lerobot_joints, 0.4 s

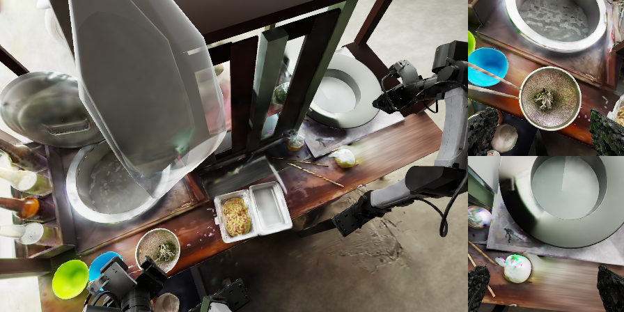R joints -41 89 111 -88 -17 -39, 275 -480 305, 48 -2 -88, 1 -100 3, 94. L joints 47 59 78 -76 26 23, 203 421 284, 64 5 -77, 23 -96 13, 81. Camera 112 190 958, 33 -19 -92, -50 -87 0
{"right_j1.pos": -40.9, "right_j2.pos": 89.5, "right_j3.pos": 110.6, "right_j4.pos": -87.8, "right_j5.pos": -17.0, "right_j6.pos": -38.6, "right_grip.pos": 100, "left_j1.pos": 46.6, "left_j2.pos": 59.1, "left_j3.pos": 77.9, "left_j4.pos": -76.1, "left_j5.pos": 25.5, "left_j6.pos": 22.5, "left_grip.pos": 86}

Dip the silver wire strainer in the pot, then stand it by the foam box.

{"right_j1.pos": -40.9, "right_j2.pos": 89.5, "right_j3.pos": 110.6, "right_j4.pos": -87.8, "right_j5.pos": -17.0, "right_j6.pos": -38.6, "right_grip.pos": 100, "left_j1.pos": 76.8, "left_j2.pos": 63.8, "left_j3.pos": 70.3, "left_j4.pos": -71.6, "left_j5.pos": 56.8, "left_j6.pos": 45.1, "left_grip.pos": 66}
